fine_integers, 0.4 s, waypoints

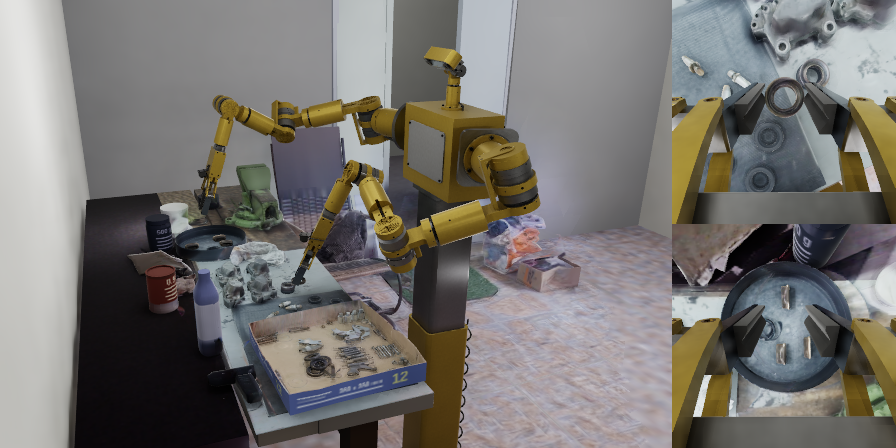R 667 -471 156, 31 0 -95, 1 -100 0, 43. L 460 23 70, 38 -18 -91, -42 -91 0, 42. Camera 936 1678 869, -32 -88 -34, -94 34 0
66699,-47072,15559,30994,142,4969,4261,45997,2321,7031,29057,-6376,6468,4201

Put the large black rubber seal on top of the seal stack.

66706,-47063,15573,30996,131,4975,4396,47551,-1861,6341,29067,-6351,6486,3696
